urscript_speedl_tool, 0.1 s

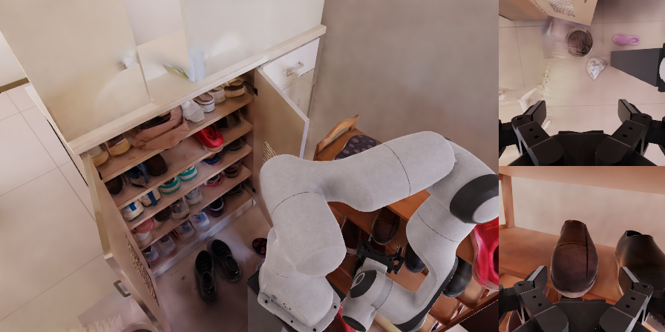R 466 993 534, 54 13 83, 84 -12 -52, 85. L -582 548 184, 0 100 1, 66 1 -75, 85. Camera 862, 0 75 67, 100 0 0

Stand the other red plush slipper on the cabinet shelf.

speedl(in_tool([0.065, 0.062, -0.110, 0.05, 0.06, -0.44]), a=5) # right
rq_move(1) # right
speedl(in_tool([0.000, 0.000, 0.000, 0.00, 0.00, 0.00]), a=5) # left
rq_move(0) # left
